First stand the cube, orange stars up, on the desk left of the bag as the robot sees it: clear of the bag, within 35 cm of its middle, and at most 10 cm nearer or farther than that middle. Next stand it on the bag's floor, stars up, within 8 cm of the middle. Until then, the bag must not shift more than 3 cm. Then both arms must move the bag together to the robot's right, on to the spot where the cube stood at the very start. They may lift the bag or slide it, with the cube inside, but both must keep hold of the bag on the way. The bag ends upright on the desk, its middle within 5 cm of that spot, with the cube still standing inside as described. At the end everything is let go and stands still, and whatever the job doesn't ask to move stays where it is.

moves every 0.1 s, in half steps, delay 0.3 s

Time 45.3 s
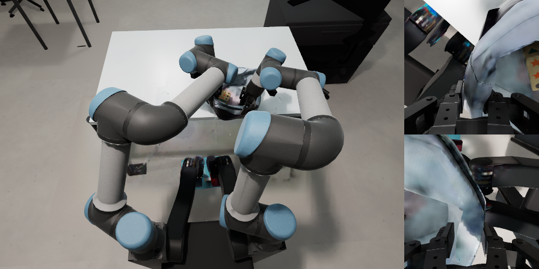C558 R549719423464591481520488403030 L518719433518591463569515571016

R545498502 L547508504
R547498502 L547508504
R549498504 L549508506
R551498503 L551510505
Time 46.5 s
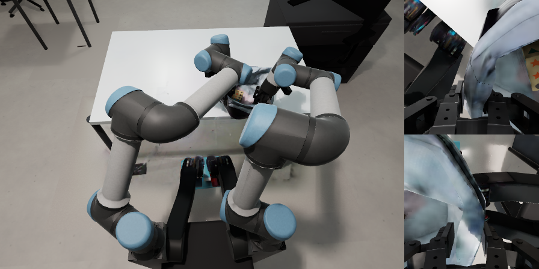C558 R565719424464591481520488403030 L535719434518591464569514571016

R547502502 L547512504
R545502502 L545514504
R547504502 L545514504
R547506502 L547516504
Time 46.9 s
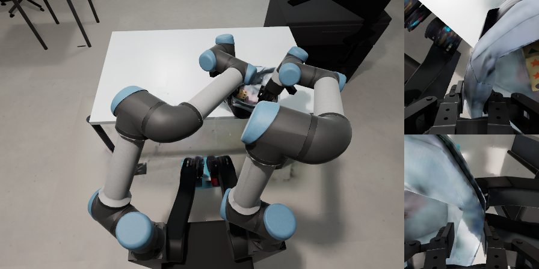C558 R570719425464591481520488403030 L540719435518591464569514571016

R549508502 L549518504
R538508501 L539518503
R538508501 L539518503
R536508501 L537518503
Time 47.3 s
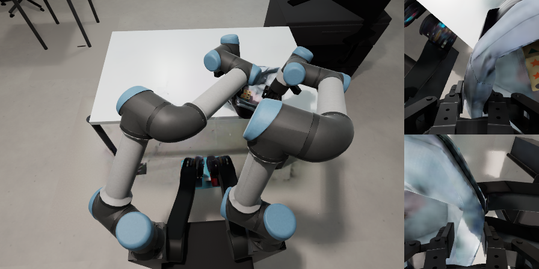C558 R576720425464591481520488403030 L545720435518591464569514571016

R528506500 L529516502
R522502501 L520512501
R514500500500500500530 L512510500498500500540
R510500499500500500530 L508510499498500500540
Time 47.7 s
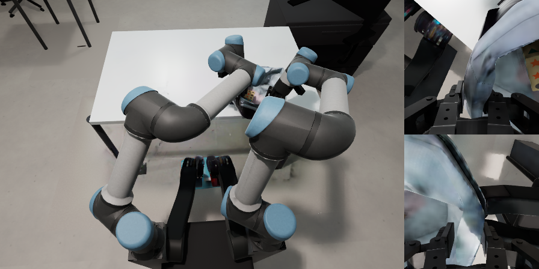C558 R580721426464591481520488403030 L549721436518591464569514571016

R506500497500500500530 L506508499498500500540
R504500497500500500530 L504508497498500500540
R504498497500500500530 L502508498498500500540
R504498499500500500514 L500508498500500500524
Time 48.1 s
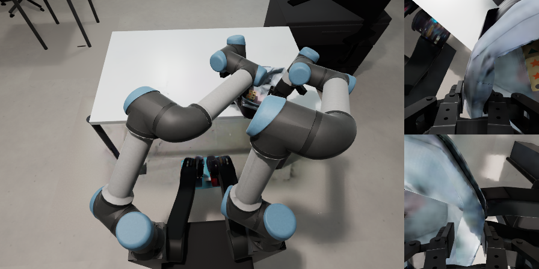C558 R581721426464591481520488403031 L551721436518591463569514571020

R508488501 L497498504500500500509
R513478504 L493486509
R521456509 L488462518
R528436514 L483440526
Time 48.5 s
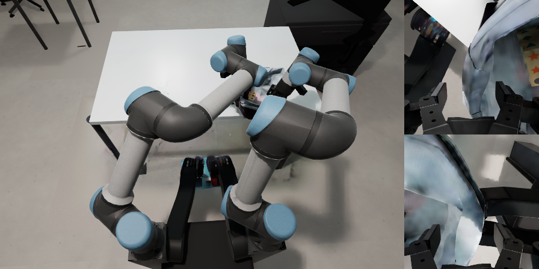C558 R581721426464591481521488403060 L551721436519591463569514571058

R535414520500500500525 L478416535500500500525
R541396523500500500525 L475400542500500500525
R539398523500500500525 L473400542500500500525
R537402521500500500525 L475406540500500502525
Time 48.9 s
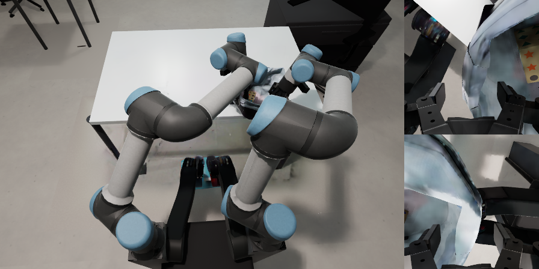C558 R584716427464591481521488403060 L551717438519591463569514571060

R526430515500500500517 L480432529500500502517
R517454510 L485454520
R511474507 L487474512
R506486503 L491488507
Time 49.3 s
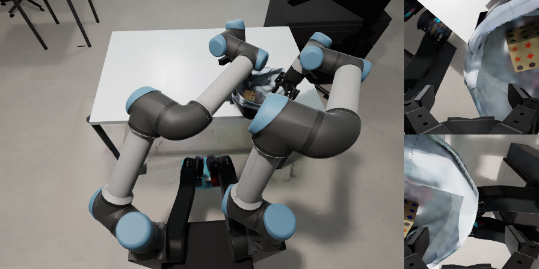C558 R588704429464591481521488403085 L548705442519591463569515570085

R504492503 L491494505
R502496502 L493498505
L492498503
L494500503
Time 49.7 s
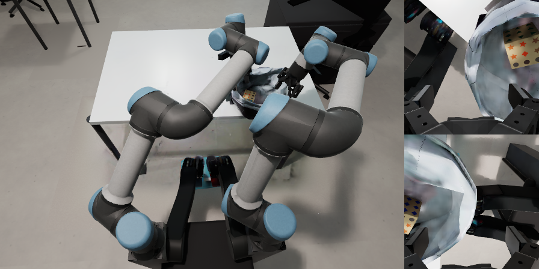C558 R589701430464591481521488403085 L548702444518591463569515570085

hold
hold
hold
hold
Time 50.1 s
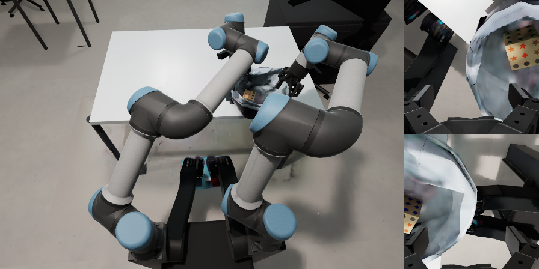C558 R590700430464591481521488403085 L547702444518591463569515570085

hold
hold
hold
hold
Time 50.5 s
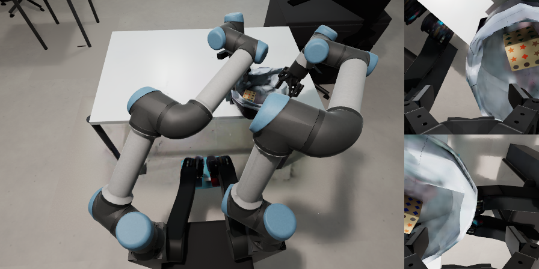C558 R590701430464591481521488403085 L547702444518591463569515571085

hold
hold
hold
hold
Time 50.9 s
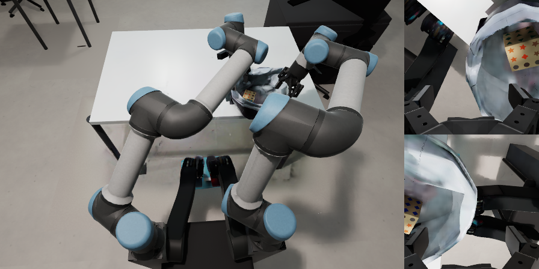C558 R590701430464591481521488403085 L547702444518591463569515571085

hold
hold
hold
hold
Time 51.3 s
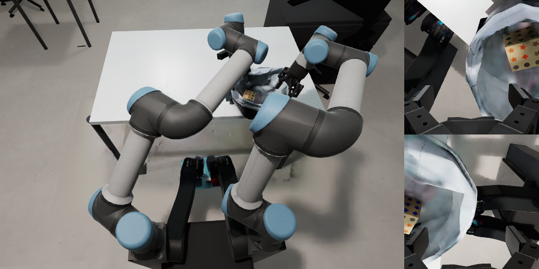C558 R590701430464591481521488403085 L547702444518591463569515571085

done
